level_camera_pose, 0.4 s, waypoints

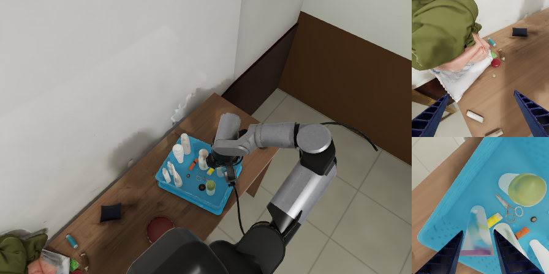R 44 980 426, 0 100 0, -97 0 -25, 51. L -485 859 -167, -26 59 77, 94 0 33, 103. Camera 1063, -1 87 50, 100 2 0
R511745356500600500403500475051 L379715208474559577594500533103

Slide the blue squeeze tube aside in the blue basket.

R511746357500600500403500476052
